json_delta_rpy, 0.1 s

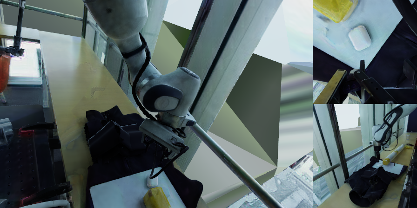R 661 -77 128, -3 0 -100, -55 84 2, 64. Camera 305 -414 608, 56 67 -48, 82 -49 29

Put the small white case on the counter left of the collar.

{"arm": {"position": {"x": 0.6, "y": -4.1, "z": -1.2}, "rotation": {"roll": 0.0, "pitch": 0.1, "yaw": 1.6}}}
